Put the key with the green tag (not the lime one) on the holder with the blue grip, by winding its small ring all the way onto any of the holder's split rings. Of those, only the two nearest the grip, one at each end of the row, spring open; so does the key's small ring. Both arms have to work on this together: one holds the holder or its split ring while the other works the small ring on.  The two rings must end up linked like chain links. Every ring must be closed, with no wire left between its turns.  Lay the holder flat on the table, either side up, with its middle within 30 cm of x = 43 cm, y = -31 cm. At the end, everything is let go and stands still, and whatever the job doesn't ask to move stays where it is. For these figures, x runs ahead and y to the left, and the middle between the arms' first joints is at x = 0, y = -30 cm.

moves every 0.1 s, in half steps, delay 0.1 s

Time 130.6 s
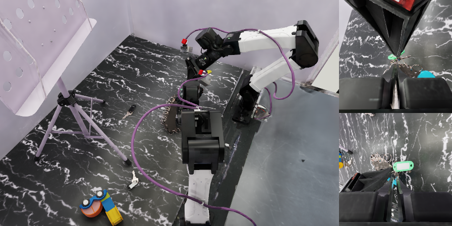C552 R513686428429570490546556569008 L511692425505537593583550475002

R502504498
R502504498
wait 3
R500502498506498492500
R498502498512498486500
R496500500518496482500
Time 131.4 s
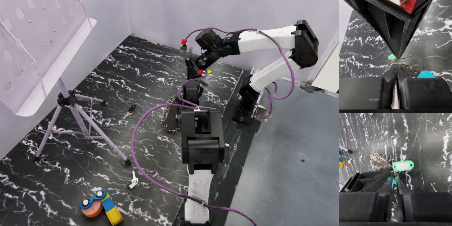C552 R513688428431572490547555569008 L511692425506537593583550475002

R488490504524496485500
R484482510524496491500
R484484514524498493500
R488490514518500494500
R486490514516500498500
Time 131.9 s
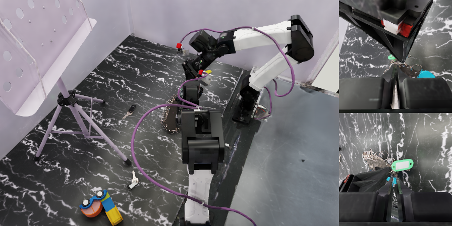C552 R513690426439579492550546574008 L511692425506537593583550475002

R486486512512500500500
R486482512512500504500
R486478510510500504500
R486478510510500506500
R486478510510500506500
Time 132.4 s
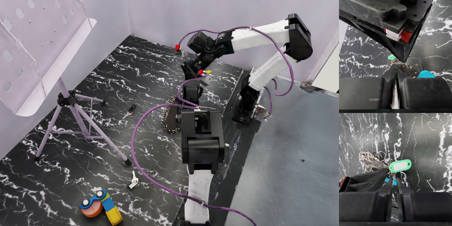C552 R513691426441581494551543575008 L511692425506537593583550475002

R486476510510500506500
R486478510508500506500
R490482508506500504500
R496494504
hold
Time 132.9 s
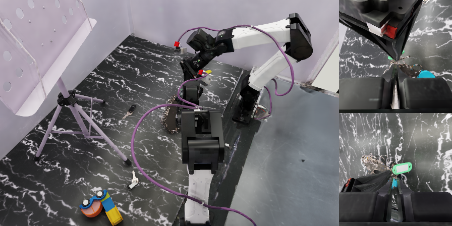C552 R511688428439579497550541576008 L510692425505537593583550475002

R502502498
R502502498
R502502498
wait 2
R500502496
R498502496
R496504496
R496506498
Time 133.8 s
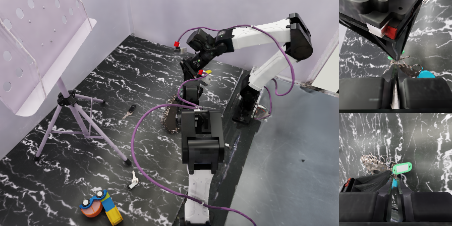C552 R511688427440580497550540577008 L510692425505537593583550475002

R494506500
R494508500
R494506500
R494504502
R494504502
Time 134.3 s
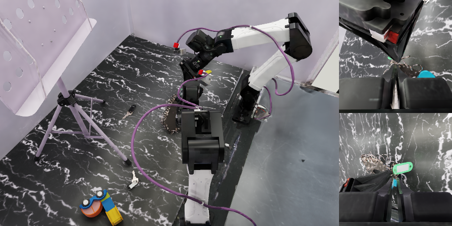C552 R511689427440580497550540577008 L510692425505537593583550475002

R494504502
R494502502
R494502502
R496502502
R498504500
R500504500
R502504500
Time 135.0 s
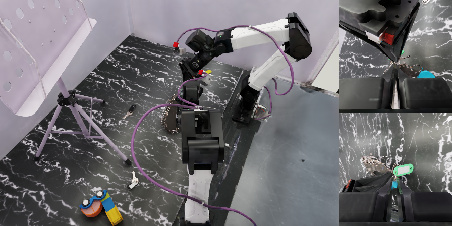C552 R510689427439579497549540577008 L510692425505537593583550475002

R502506500
R502506500
R502506500
R504504500
R504504498
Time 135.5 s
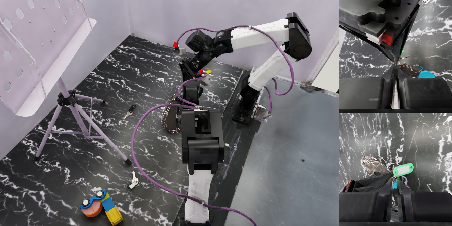C552 R510689427439579497550541577008 L510692425505537593583550475002

R502502500
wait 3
R502500500
R502500498
R504502498
R504502498
R504502498
hold
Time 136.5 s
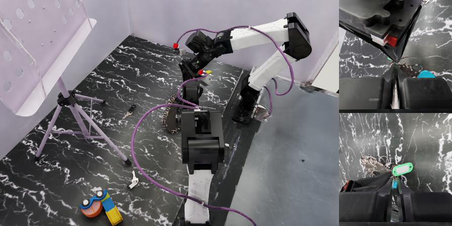C552 R510690427440580497550541576008 L510692425505537593583550475002

hold
hold
hold
hold
hold
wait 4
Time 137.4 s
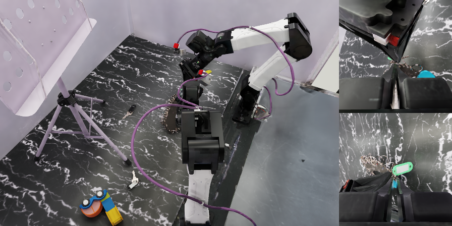C552 R510690427440580497550541576008 L510692425505537593583550475002

R500502498
R500504498
R500504498
R500504498
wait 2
R494496502
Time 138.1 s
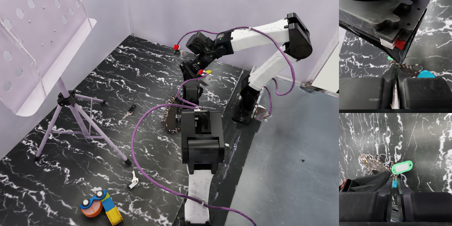C552 R511691426441580497550540576008 L510692425505537593583550475002

R494496502
R494496502
R496496502
hold
hold
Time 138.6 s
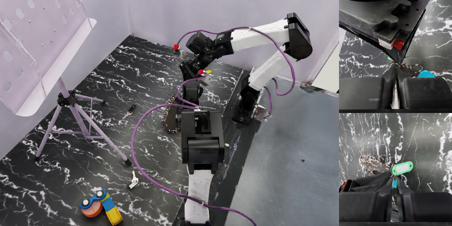C552 R511691426440580497550540576008 L510692425505537593583550475002

hold
hold
R498498500500500502493
R498498500500500502493
hold
hold
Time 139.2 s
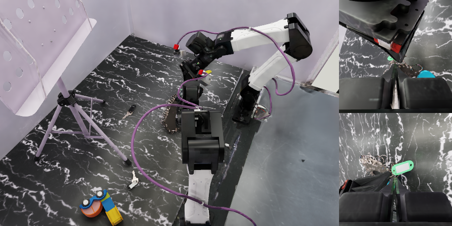C552 R511691426440580497550541576002 L510692425505537593583550475002

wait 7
R500502502504490498499
R502502502508480498499
R502502502510472498499
R502504502512466496499
R504504498512462494499
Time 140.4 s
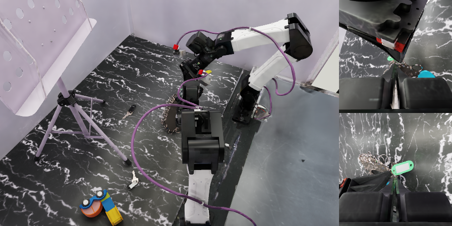C552 R511691426439579496545539581002 L510692426505537593583550475002

R504504498512460492499
R506502500512460492499
R506500500512460492499
R508502500512460492499
R510502500512460492499
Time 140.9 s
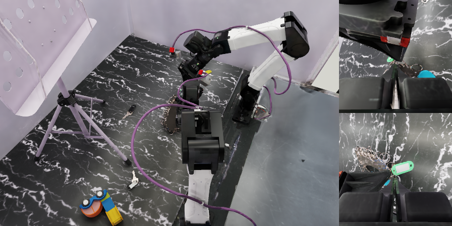C552 R510691426441580490528532590002 L510692425505537593583550475002

R510502500512460490499
R512504500512460490499
R514504500507468480499 L500498502500500502500
R514506498503474470499 L500498502502500506500
R516506498499480462499 L500498502502502508500
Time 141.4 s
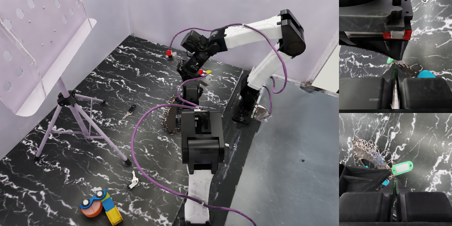C552 R511691426444581486512525596002 L510692425505537593583550475002

R520508499497482458499 L500498502502502510500
R526510501497484456499 L500500502502502512500
R528512501499484454499 L502500502502504514500
R532514501499484452499 L504500500502504514500
R534514499499484452499 L504500500502504514500
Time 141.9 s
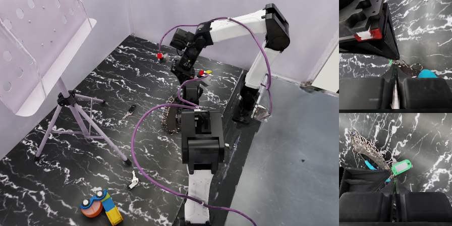C552 R509691426461590479509526596002 L510692425505537593581553474002

R536514499499488460499 L506502500502504512500
R538512501501490468499 L506502500502502510500
R538512501501492476499 L506502502504502508500
R536510503503494480499 L504500502504502506500
R532510503503494480499 L502500502504500506500
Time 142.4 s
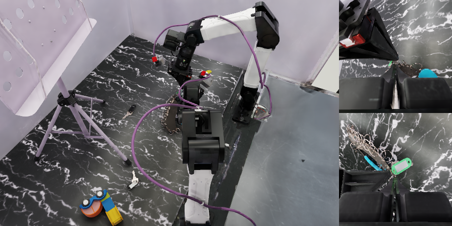C552 R509691426472593477508526596002 L510692425505538592578556473002

R530510503502494482499
R528510503502496482499
R524510503502496486499 L496500502
R520508503502498488499 L492498502
R516506502502500492499 L490496502
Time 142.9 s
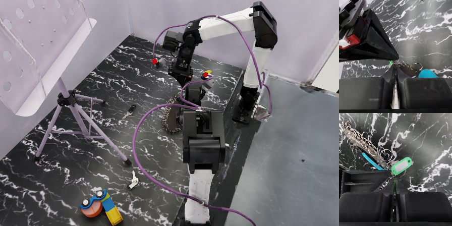C552 R511692426477594476507526596002 L512692425506538592577558472002

R514504502502500494499 L490494502
R510502502 L492494502
R510502502 L490496502
R510502502 L490496502
R510502502 L492494502
R508502500 L492494502
R508502500 L492494502
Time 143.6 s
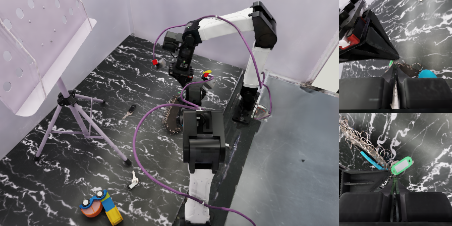C552 R512692426479595477506525597002 L512692425506537593576558472002

L492496502
L494496500
L494496500
L494496500
L494496500
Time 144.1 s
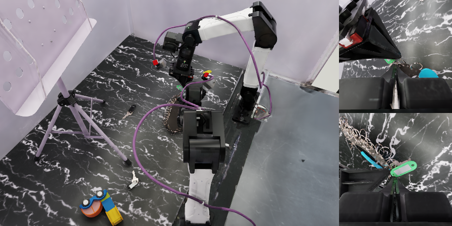C552 R513692426480595477506524597002 L512692425506537593576558472002

L494498500
L494498500
L494498500
L494498500
L494498500
L496498500
R502504498498498490499 L496498500500500506500
R502506498498496482499 L498498500502502514500
R502506498497494472499 L498500500501504520500
R504508498497492466499 L500500500501506526500
R506510498497490464499 L504500500503508528500
R510510498499490464499 L506498500503508530500
R512508498499490470499 L508498502505510534500
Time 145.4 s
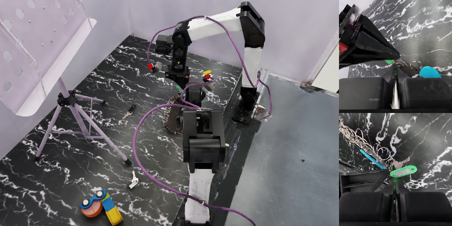C552 R511693426492596475508526596002 L511693425504538592571564470002

R514508500501492474499 L510496502507510536500
R514508500501492480499 L512494504509510538500
R512508500501494480499 L512492504511510540500
R508508500500492482499 L508492504511510542500
R506508498498494482500 L508492504511510542500
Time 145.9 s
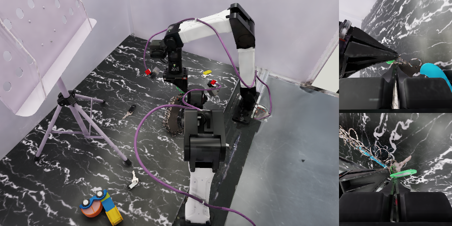C552 R512695425505597475508525597002 L512694425504539592558574466002

R504506500498494488499 L506490504509506534500
R504504500498496490499 L506486504509504524500
R502502500500496494499 L506484504510502516500
R500502500500496496500 L504486504508500512500
L504486504508498508500
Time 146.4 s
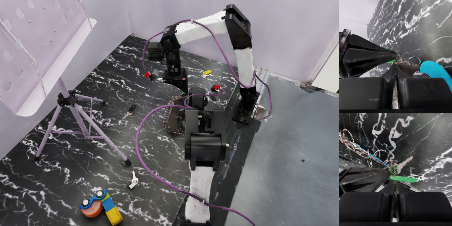C552 R513695425511596475508525597002 L512695425503538592544582464002

L504486504508498508500
L504486504508498506500
L504486504508500504500
L502486504506500502500
L500486504
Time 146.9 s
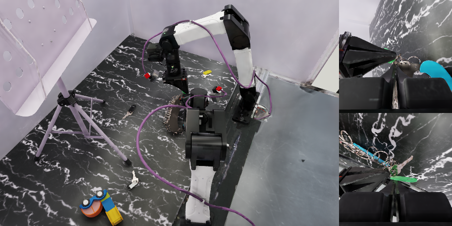C552 R513696425513596474507525597002 L513695424502537593541584465002

R496502502 L500486506
R496502500 L500488506
R496502500 L500488504
R496502500 L500488504
R496502500 L500488504
R496502500 L500488504
R496502500 L500490504
R496504500 L500490504
R496504500 L500490504
R496502500 L500490504
R496504500 L500490504
R496504500 L500490504
R496500502500500502514 L500490504
R494498502500500502508 L500490504
R492490504500500502506 L500490504
R474478499496502510500 L520518497492508496500
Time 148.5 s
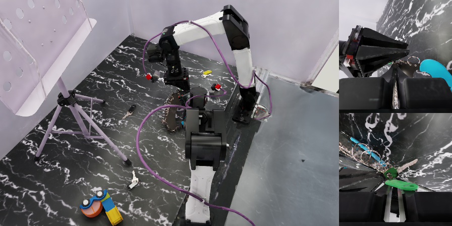C552 R516696426519596478506521598010 L509690426495530595540588474002

R460470495492506518500 L536538491484514494500
R454464495489508524500 L536544489482516494500
R456464493489512530500 L536548489480516493500
R460466491487516534500 L532550489480514493500
R462466489487522542500 L526550487480512495500
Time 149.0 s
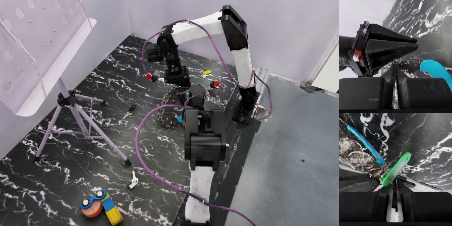C552 R517694428522595480505519598008 L508687427494527596540589478002

R462464487485526552500 L518546486482508496500
R464466483484530560500 L506544486484502498500
R458468481482534566500 L496536488486498498500
R453470479482536568500 L492530488490496500500
R447472479482536570500 L492522490492496500500
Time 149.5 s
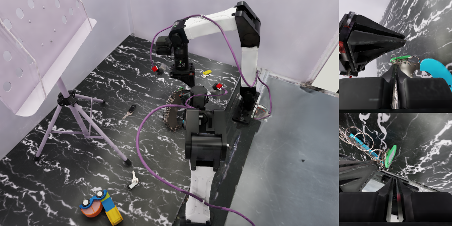C552 R520692429510597478512521597008 L512690426501532595540587471002

R442470481482536570500 L492516494
R440468480480534572500 L492510496
R438466482480534572500 L492506498
R436464484482532574500 L494504498
R436462484482530574500 L496502500
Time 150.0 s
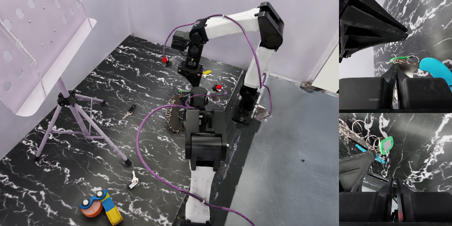C552 R523693429482596477525527593008 L512693425501535594541585468002

R434458484482530574500 L496500500
R434456486482528574500 L496498502
R432456486484528574500 L496498502
R434454488484526576500 L496498502
R434450490484526576500 L496498502
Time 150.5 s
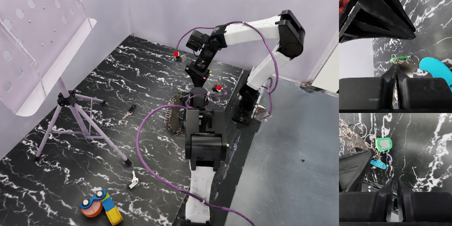C552 R524696428458589481534535587008 L512693425501535594541585467002

R434444492486524576500
R434440492486522576500
R436438492488518574500
R438436492488516570500
R438434492490510564500
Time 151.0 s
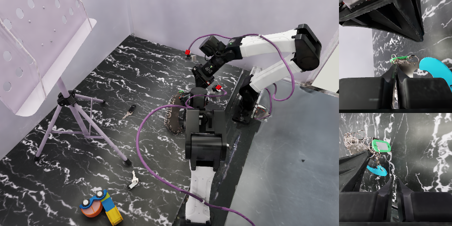C552 R524698427438578487540544580008 L512693425501535594541585468002

R438432492491506558500
R442432493493500550500
R446432493495496544500
R450432493495494540500
R454434493495492538500
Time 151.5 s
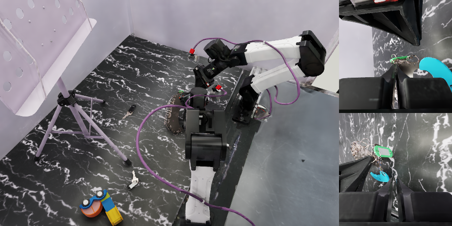C552 R522698428428569492541551576008 L512693425501535594541585468002

R456436493495492536500
R460440491497492534500
R464448491499492530500
R470458493501492524500
R478472497502494518500
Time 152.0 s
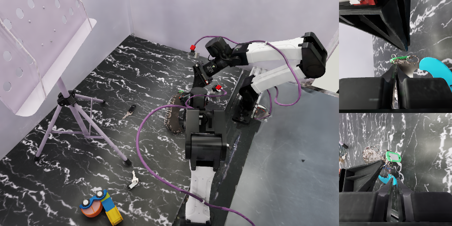C552 R518692427422561490535557575008 L512693425501535594541585468002

R484484500502496510500
R490490502502498506500
R496498502
hold
R502504502
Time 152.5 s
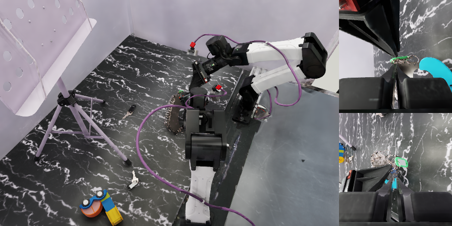C552 R516689426418556488529559576008 L512693425501535594541585468002

R502504500
R502504500
R502504502
R502504502
R502502502
R502502502
R502502502
R500504506490494496500
R500504508480486495500
R498500508472478495500
R494492502468468497500
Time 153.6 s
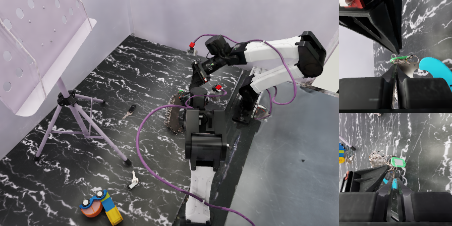C552 R516690428419557487530561573008 L512693425501535594541585468002

R492478492468462503500
R492472490466460507500
R494476488464460507500
R496480488462460505500
R496480488462462505500
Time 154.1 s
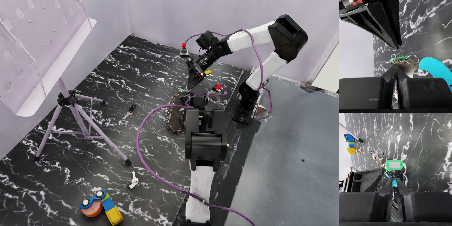C552 R514693432427557463526574562008 L512693425501535594541585468002

R494480488462464505500
R500478484472472507500
R500478482474476507500
R503476480474478507500
R496476484476482507500
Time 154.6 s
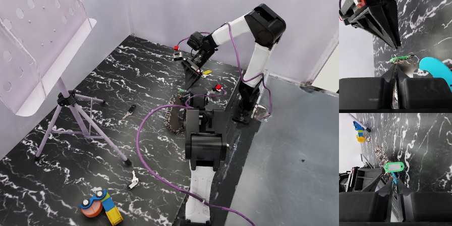C552 R513694433435551444519583553008 L512693425501535594541585468002

R496480484480486505500
R500478482484490506500
R500474484488494506500
R498474490490496506500
R500476490490496506500
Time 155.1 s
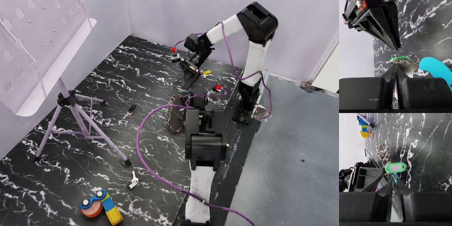C552 R512694432438548438516586549008 L512693425501535594541585468002

R500476490490496506500
R500476490490496506500
R500480492490498506500
R500486494492498504500
R500492496
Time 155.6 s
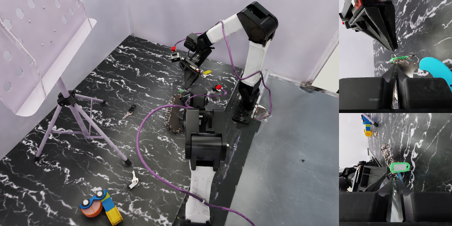C552 R512692431438545436514587547008 L512693425501535594541585468002

R500498496
hold
hold
R500504502
R500504502
hold
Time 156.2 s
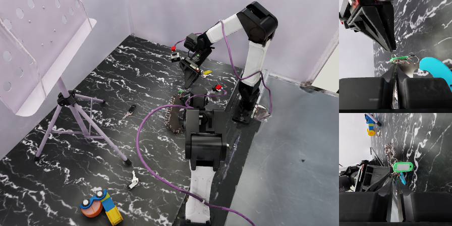C552 R512691431438542434513589545008 L512693425501535594541585468002

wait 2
R502502500502512502500
R504502498502522506500
R506504496500532508500
R502496498500536510500
R492492508502536512500
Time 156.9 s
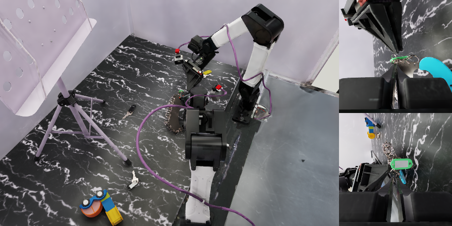C552 R514692428433541439516589543008 L512693425501535594541585468002

R486494512502532510500
R482496512502524508500
R480500511502518504500
R484502512504514502500
R490504510506512500500
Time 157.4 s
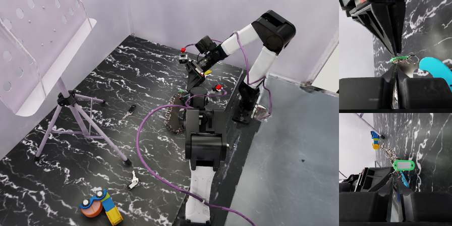C552 R514691428423536447516591539008 L512693425501535594541585468002

R494506506506510498500
R496506506506508498500
R498506504506508498500
R498506502504506498500
R498506502504506498500
